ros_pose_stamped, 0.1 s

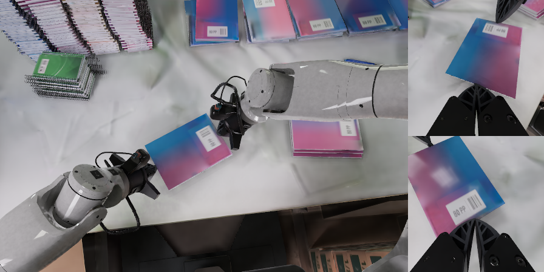R 408 -77 56, 7 40 -91, 99 -14 1, 0. L 326 117 56, 39 -39 -84, -72 -69 -1, 0. Camera 109 8 815, 36 -4 -93, -12 -99 0
right_pose: {position: {x: 0.4083, y: -0.0767, z: 0.0558}, orientation: {x: -0.737, y: -0.643, z: -0.161, w: 0.131}}
right_gripper: {position: 0.0000}
left_pose: {position: {x: 0.3260, y: 0.1165, z: 0.0561}, orientation: {x: 0.880, y: -0.378, z: 0.266, w: 0.106}}
left_gripper: {position: 0.0000}

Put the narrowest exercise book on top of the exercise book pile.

right_pose: {position: {x: 0.3995, y: -0.0836, z: 0.0576}, orientation: {x: -0.739, y: -0.639, z: -0.164, w: 0.140}}
right_gripper: {position: 0.0001}
left_pose: {position: {x: 0.3300, y: 0.0953, z: 0.0620}, orientation: {x: 0.874, y: -0.383, z: 0.274, w: 0.118}}
